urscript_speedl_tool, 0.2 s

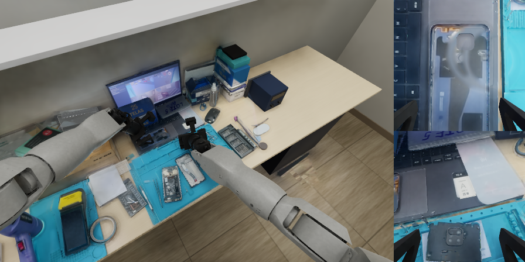R -34 768 537, -27 60 75, 95 3 31, 82. L -236 766 531, 39 89 23, 52 -1 -86, 87. Base. Camera 816, 0 81 59, 100 0 0

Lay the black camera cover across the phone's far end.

speedl(in_tool([-0.026, 0.010, 0.021, -0.02, 0.00, 0.04]), a=5) # right
rq_move(20) # right
speedl(in_tool([0.002, -0.002, 0.005, 0.00, 0.00, 0.00]), a=5) # left
rq_move(8) # left
set_base([0.000, 0.000, 0.00])
